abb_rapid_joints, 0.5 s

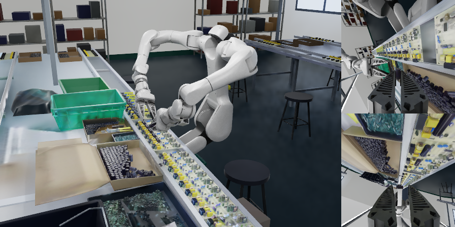R joints 12 -52 -124 -116 -125 -5 -15, 445 132 184, 10 88 -47, -96 -3 -27, 52. L joints -33 80 140 -89 77 -51 50, 446 221 177, 14 -84 -52, 23 54 -81, 16. Camera 906 1753 826, -32 -88 -34, -94 34 0
T_ROB_R: MoveAbsJ [12.5,-51.5,-123.8,-115.8,-124.8,-5.1,-15.0], vmax, fine, tool0;
T_ROB_R: g_MoveTo 52.5;
T_ROB_L: MoveAbsJ [-33.0,79.8,140.5,-88.9,76.7,-50.7,49.6], vmax, fine, tool0;
T_ROB_L: g_MoveTo 16.2;

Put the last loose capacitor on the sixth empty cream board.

T_ROB_R: MoveAbsJ [-5.9,-49.5,-120.5,-97.7,-137.7,-32.4,-12.8], vmax, fine, tool0;
T_ROB_R: g_MoveTo 53.4;
T_ROB_L: MoveAbsJ [-17.8,72.6,140.5,-88.3,71.3,-28.3,58.2], vmax, fine, tool0;
T_ROB_L: g_MoveTo 11.9;
